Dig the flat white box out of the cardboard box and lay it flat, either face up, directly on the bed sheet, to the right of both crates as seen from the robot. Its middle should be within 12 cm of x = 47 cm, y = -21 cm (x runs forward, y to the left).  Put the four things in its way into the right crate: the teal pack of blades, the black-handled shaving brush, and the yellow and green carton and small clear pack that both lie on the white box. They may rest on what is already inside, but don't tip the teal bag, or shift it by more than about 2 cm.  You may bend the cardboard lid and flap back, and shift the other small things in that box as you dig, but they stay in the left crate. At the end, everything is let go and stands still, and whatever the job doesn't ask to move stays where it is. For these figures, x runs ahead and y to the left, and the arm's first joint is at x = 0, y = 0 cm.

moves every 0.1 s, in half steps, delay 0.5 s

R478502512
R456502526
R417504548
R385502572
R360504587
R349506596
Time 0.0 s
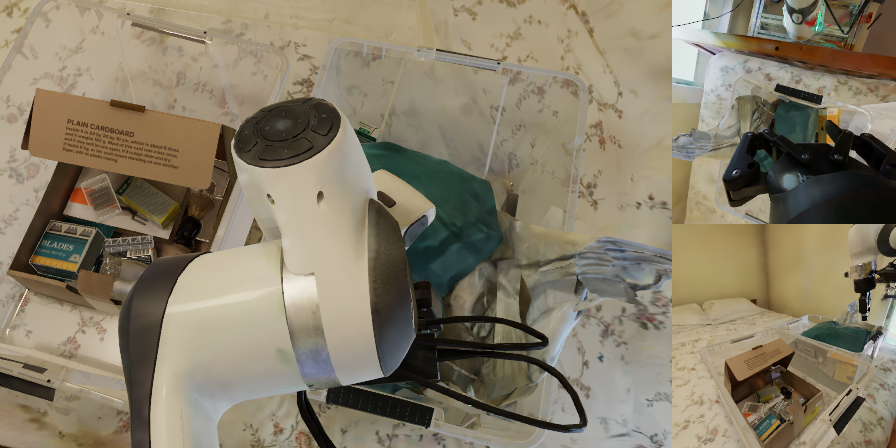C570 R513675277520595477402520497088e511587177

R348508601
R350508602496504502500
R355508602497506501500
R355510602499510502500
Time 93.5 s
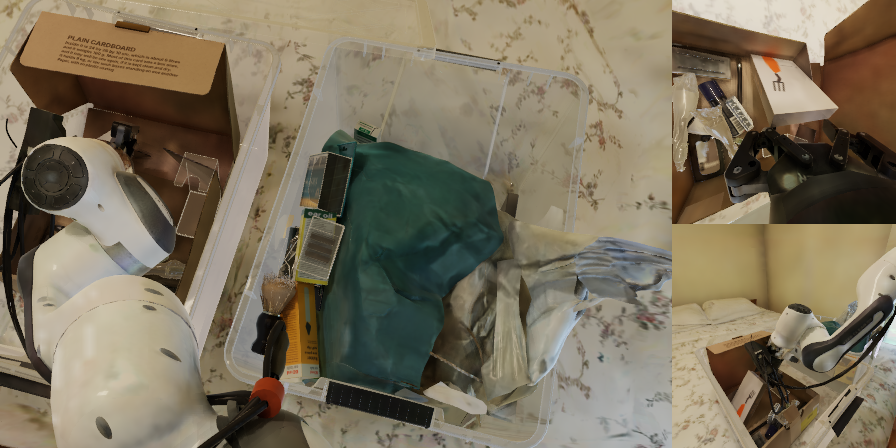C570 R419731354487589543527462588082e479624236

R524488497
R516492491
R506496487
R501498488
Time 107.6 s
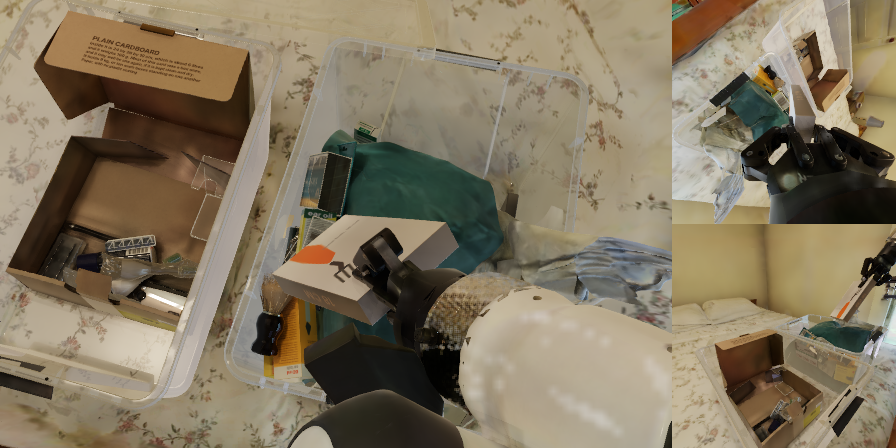C570 R516644285468584543451446569028e503597142

R672490459501528491490
R674496460503526488490
R679502463507524483490
R683510471507524478490
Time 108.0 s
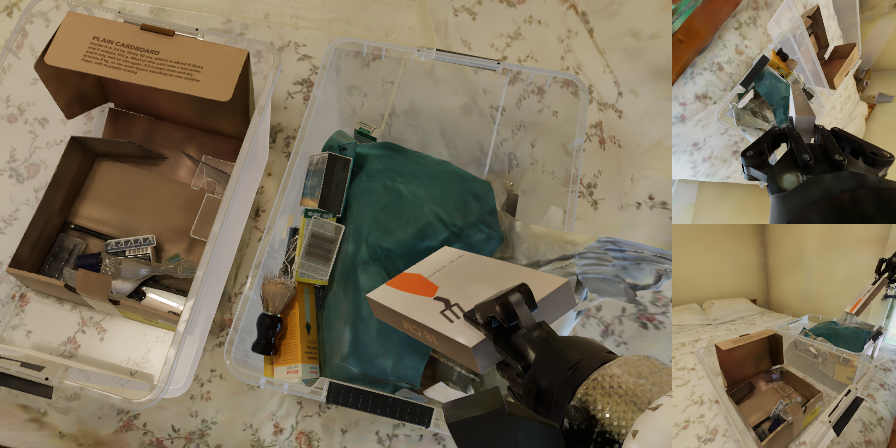C570 R540644274475584548463446576028e499600138

R688520474508524477490
R683546485508526474490
R678568493508528474490
R643604513503520481490
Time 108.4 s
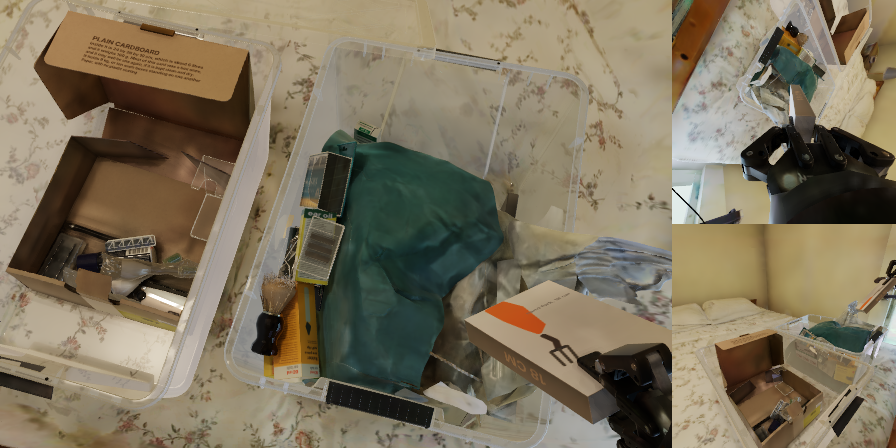C570 R564645265484583553472445578028e497601138

R611630528499512487490
R572646551498506492490
R549650567497502493490
R533652577497500493490
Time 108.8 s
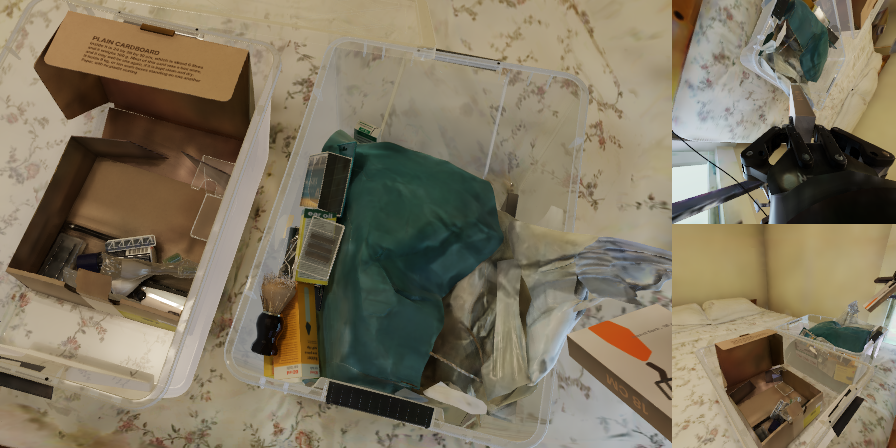C570 R588652259499580560477441578028e498599141

R529650579496500495490
R532636582496502492490
R537624585494502491490
R545604595492502490490
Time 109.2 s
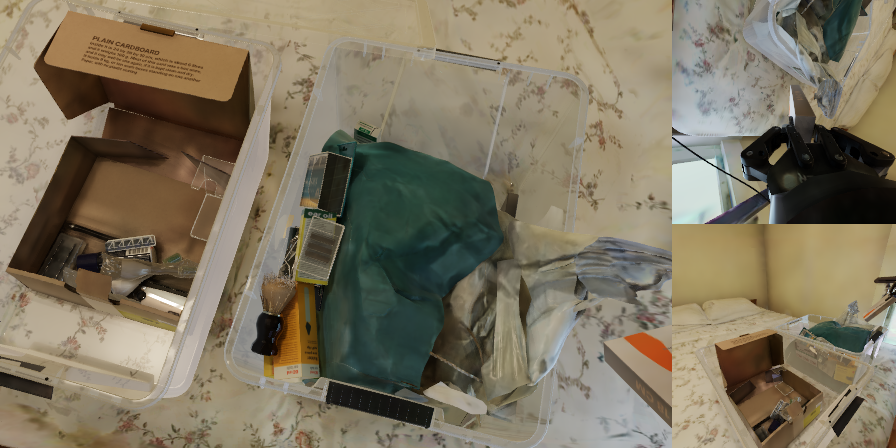C570 R597675260504579561479441578028e507594147

R551588607493500488490
R560572600493500486490
R568566593492500483490
R565554572492500483490
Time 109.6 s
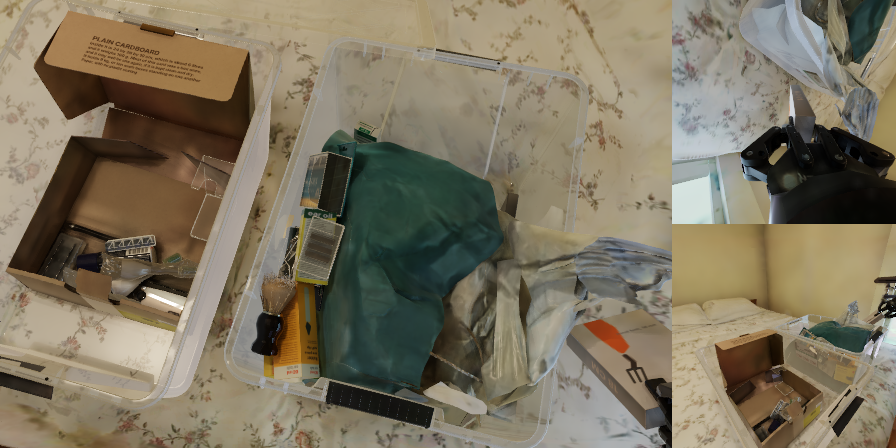C570 R594699268503578562480439577028e522590159

R559546559493498486490
R554524548494498487490
R549506545496498488490
R543490543499498487490
